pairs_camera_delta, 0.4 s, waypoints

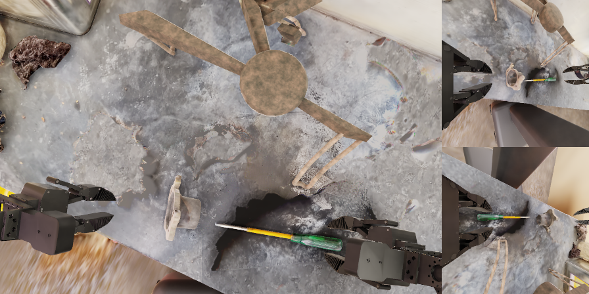R 198 165 738, -46 3 89, 16 -98 12, 42. L -202 104 738, 56 5 83, -15 99 4, 25. Camera 860, -5 -12 -99

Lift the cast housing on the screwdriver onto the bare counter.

done
